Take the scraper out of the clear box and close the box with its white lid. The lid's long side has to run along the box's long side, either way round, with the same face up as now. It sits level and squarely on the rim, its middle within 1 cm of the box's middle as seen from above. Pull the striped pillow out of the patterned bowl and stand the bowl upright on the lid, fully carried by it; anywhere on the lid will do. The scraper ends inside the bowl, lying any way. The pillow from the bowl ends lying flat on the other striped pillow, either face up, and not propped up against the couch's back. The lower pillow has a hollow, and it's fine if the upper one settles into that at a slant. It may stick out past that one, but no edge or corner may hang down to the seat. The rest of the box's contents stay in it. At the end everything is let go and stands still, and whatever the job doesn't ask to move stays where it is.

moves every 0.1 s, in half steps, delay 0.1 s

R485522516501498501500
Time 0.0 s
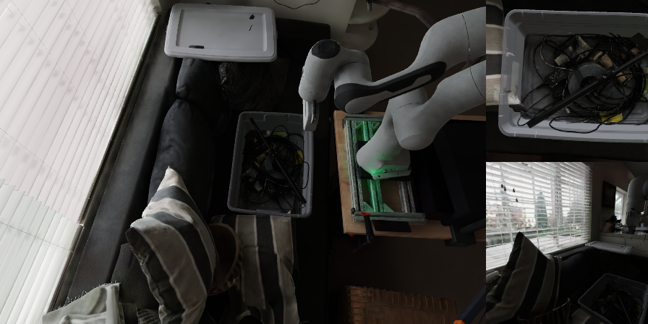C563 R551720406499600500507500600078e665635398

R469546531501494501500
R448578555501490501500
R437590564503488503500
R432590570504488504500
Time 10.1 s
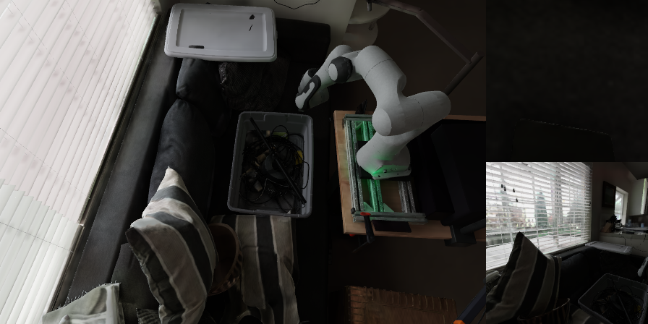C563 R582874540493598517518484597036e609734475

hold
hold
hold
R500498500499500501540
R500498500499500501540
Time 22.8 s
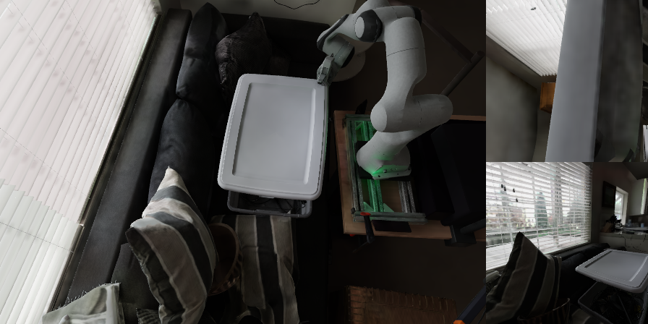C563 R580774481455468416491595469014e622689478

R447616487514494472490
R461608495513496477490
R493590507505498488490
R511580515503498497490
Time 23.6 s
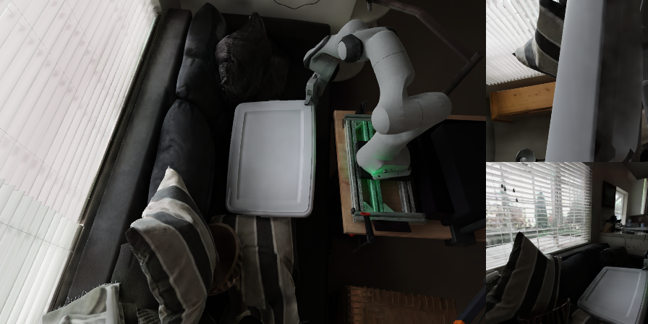C563 R573810481456486411509598481014e614712480

R536554492522502493490
R547558486528504490489
R553558480528506490490
R549558482526504491491
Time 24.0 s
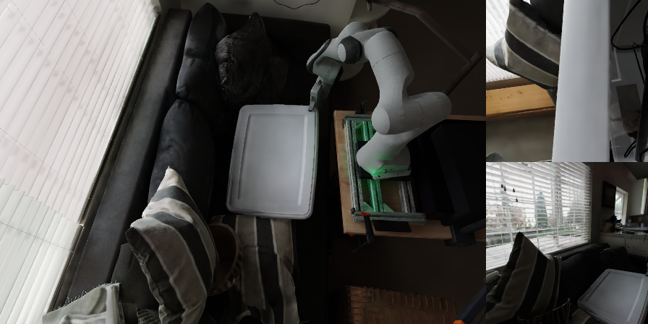C563 R581821479454500411512599494010e615714480

R538564491521502495490
R529562494513502498489
R524564500507502498488
R523570502508502500488
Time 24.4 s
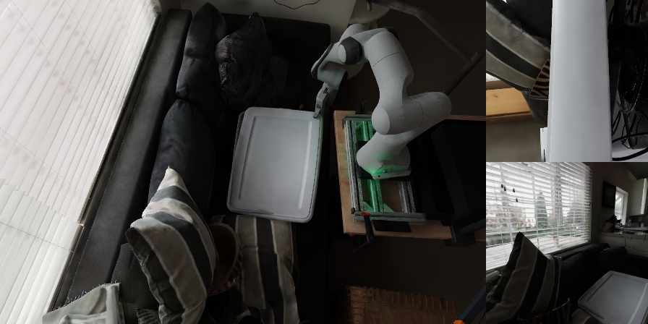C563 R588831477451509413513599503013e615715480

R514544505507500498490
R507522507504498496490
R505506507504498496490
R504506504504498496490
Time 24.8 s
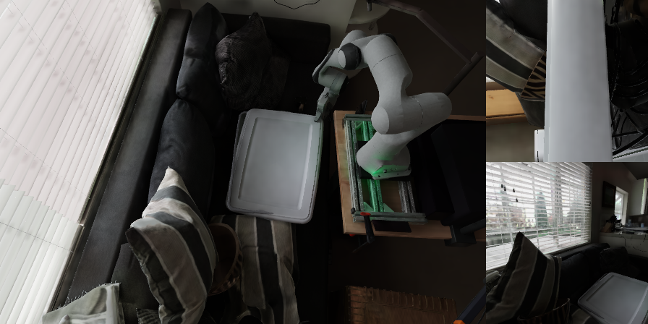C563 R590837476451510414512599504014e617721480

R506508503504498496490
R506508503504498496490
R506508503
R504504501
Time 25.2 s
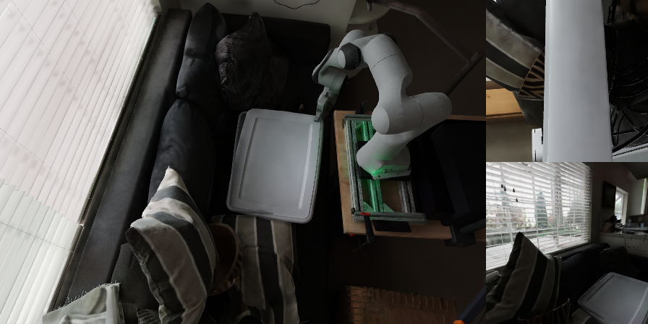C563 R590837477451511413513599505015e617721480

R501504501
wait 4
R500502500500500500535
R500500500500500500535
R500500500500500500533
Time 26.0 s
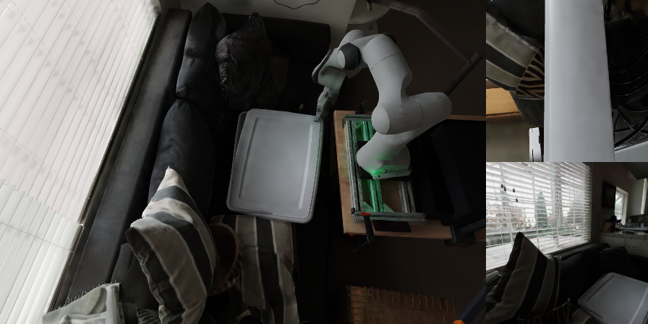C563 R590838477452513413514599507028e616721479

R497492497497502503511
hold
hold
hold
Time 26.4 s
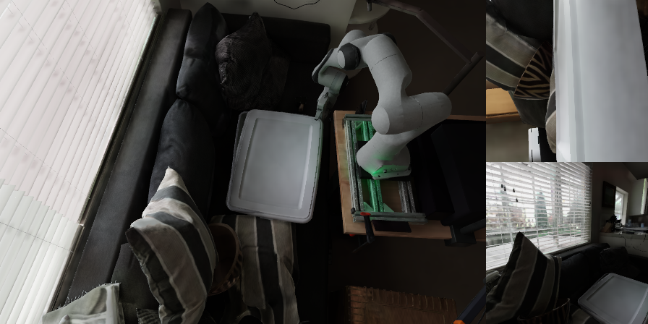C563 R590838477452513413514599507047e616721479

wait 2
R520504502
R540508503503500500500
R543506515
R526502525
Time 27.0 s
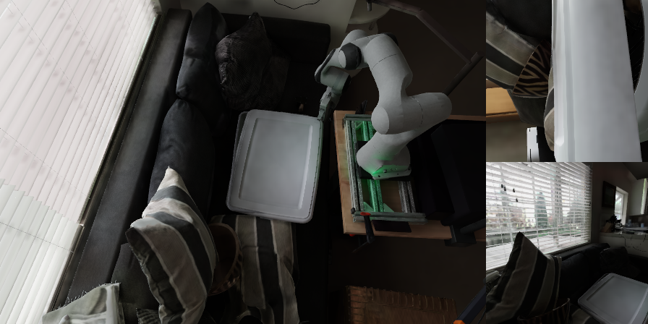C563 R595839478451513414514599507047e618721480

R505496521
R499494507
R496476496
R494456497
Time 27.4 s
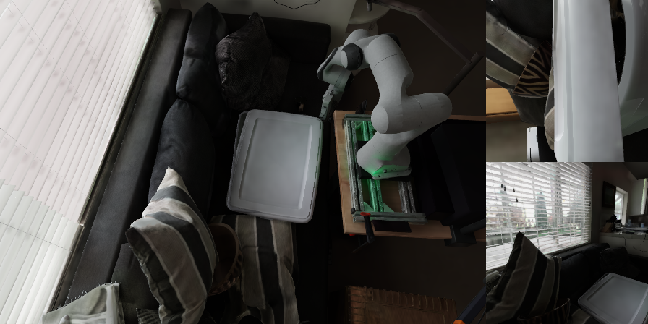C563 R597837481451513414514599507047e620721480

R484456509501508499500
R477472517501514499500
R469494526499522499500
R461500532499526499500
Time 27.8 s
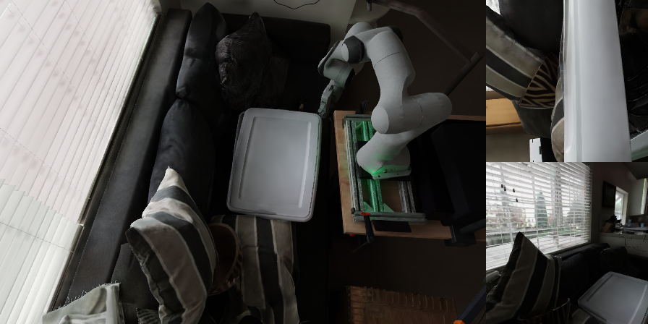C563 R593830483445514418515599507048e619714481

R458504535500526500500
R463508529500522500500
R480514517500512500500
R492522509
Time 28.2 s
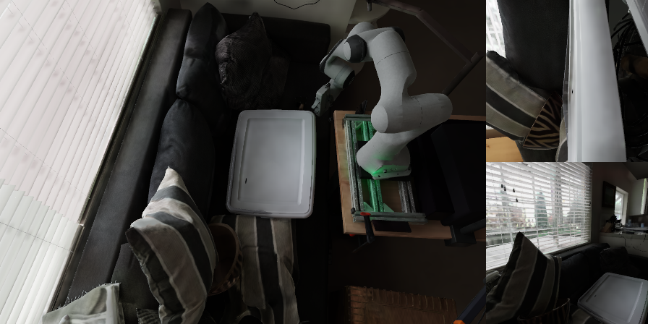C563 R586831489432514428515599504048e621714481

R505518510
R511512515
R524504527
R534502533
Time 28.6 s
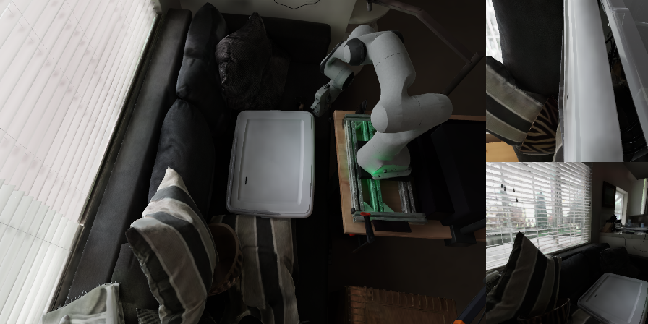C563 R586834491432514428516599505048e622718481

R523502523
R506504505
R494504495
R496504499
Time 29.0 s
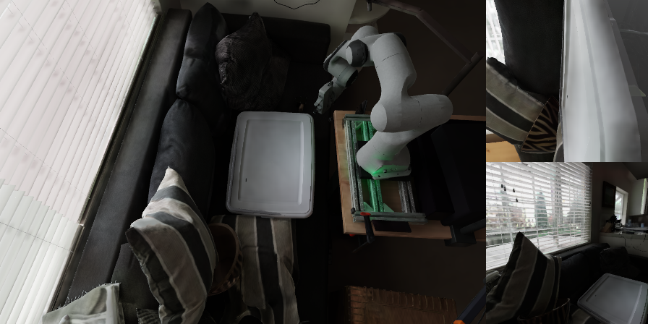C563 R590834495431513428515599504048e625720481

hold
R506500503
hold
hold
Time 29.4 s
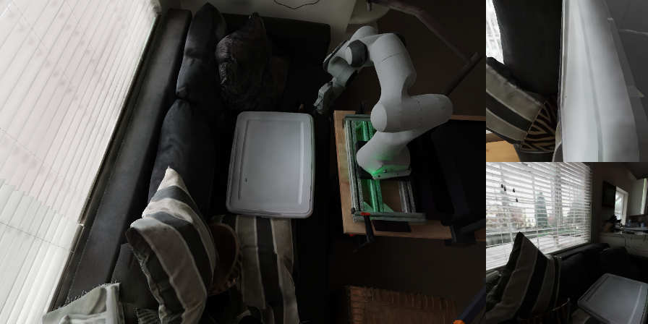C563 R590835495432514428516599504048e625720481

hold
hold
hold
hold
R506472500500502500530
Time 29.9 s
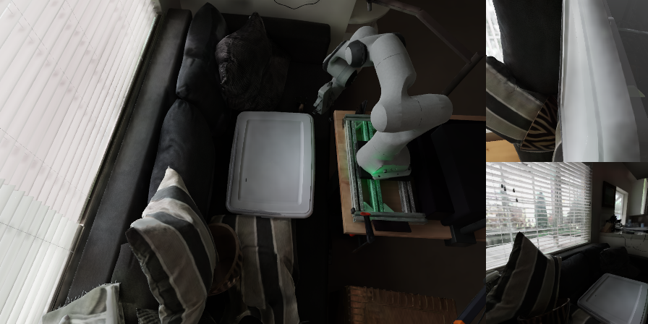C563 R590835495432514428516599504048e624719481

R508444500500502500530
R478410480495502493518
R443400462491500486500
R394414435487500478500
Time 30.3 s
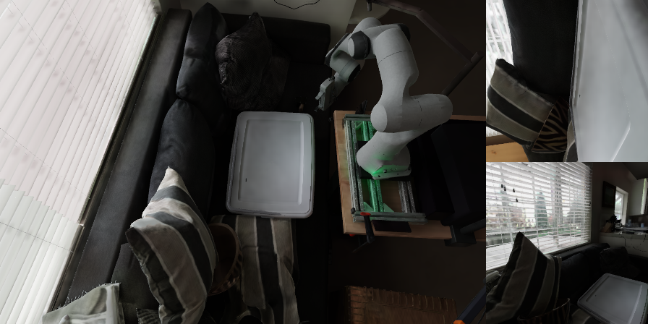C563 R588822494431513429518598501078e622708481

R374428428487502475500
R374432425486504474500
R380430427484502475500
R379428432484502475500
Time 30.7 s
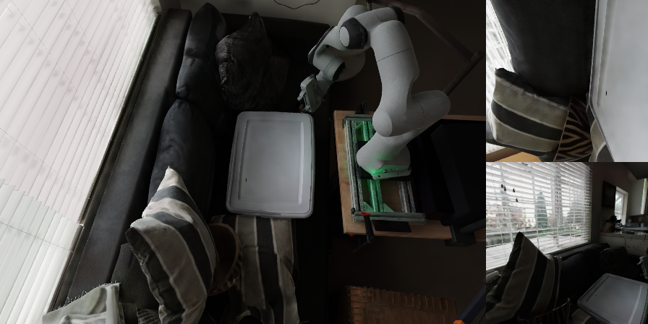C563 R563806479434517427535593490075e607687473

R376430429484502475500
R377432428486504474500
R380430430486504474500
R379432432484504475500
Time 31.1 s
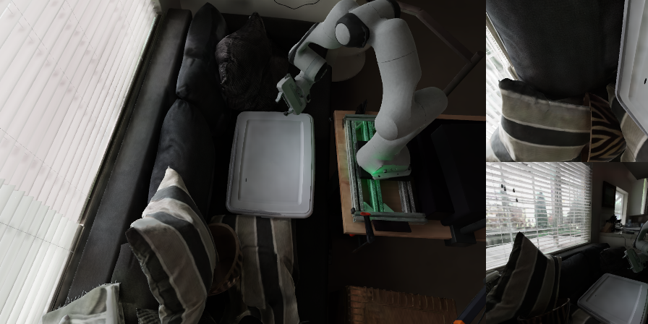C563 R537792465437519425550584479075e597673462

R379438432484502475500
R380450427483502474500
R380456427483504471500
R381468426481504470500
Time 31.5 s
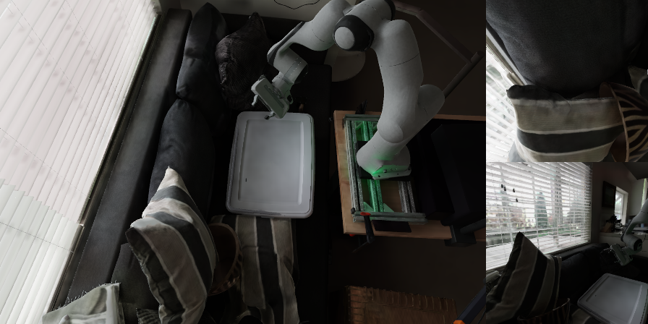C563 R512779450439521423565569468075e589665451

R381476426481502470500
R384486426481502470500
R385494427480504469500
R388500424478504467500
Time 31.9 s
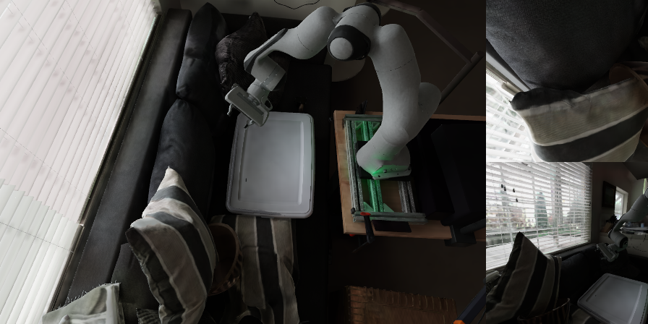C563 R487774434443523421577548459075e581667443

R388500424478502470500
R387502426480502469500
R385502427480502469500
R384502426480502469500
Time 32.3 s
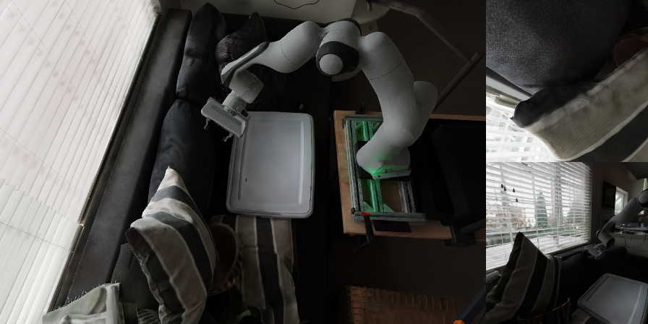C563 R465774418447523418585522452075e570676436

R385502424478502467500
R387504426478502467500
R385504424480502469500
R428502457489502482500
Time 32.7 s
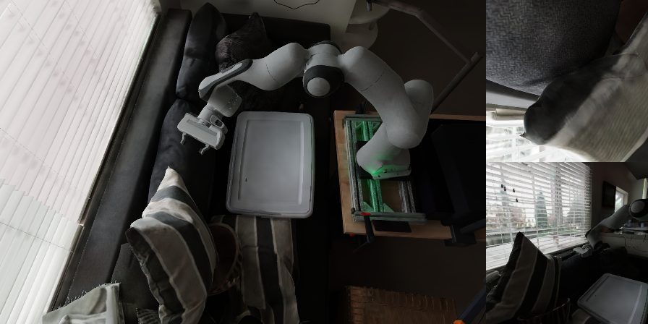C563 R442774402451521415586493449075e561690428

R475502489
R508498512
R506496508
R501500493
